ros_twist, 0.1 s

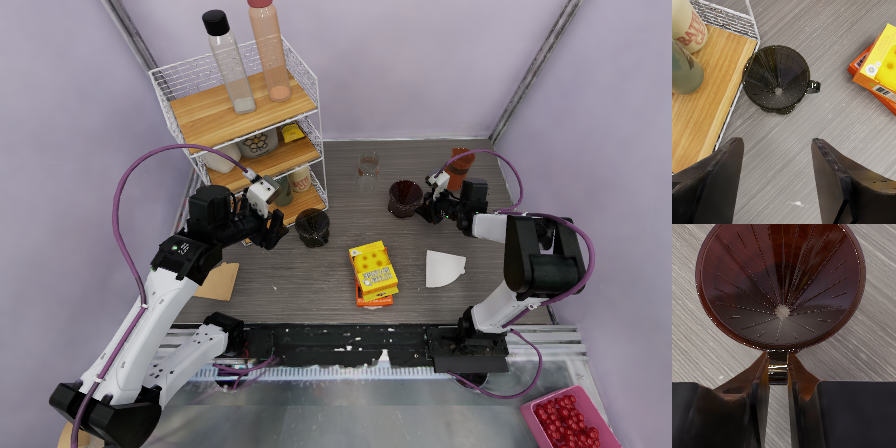R 389 -229 65, 63 61 -48, 69 -73 -2, 13. L 244 170 246, 65 -57 -51, -67 -74 -3, 50. Camera -112 15 855, 49 2 -87, -1 -100 -3

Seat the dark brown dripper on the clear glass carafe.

right_twist: {linear: {x: -0.012, y: 0.050, z: 0.147}, angular: {x: -0.01, y: -0.04, z: -0.35}}
right_gripper: {position: 0.000}
left_twist: {linear: {x: 0.013, y: -0.009, z: -0.053}, angular: {x: 0.19, y: -0.15, z: -0.40}}
left_gripper: {position: 0.050}
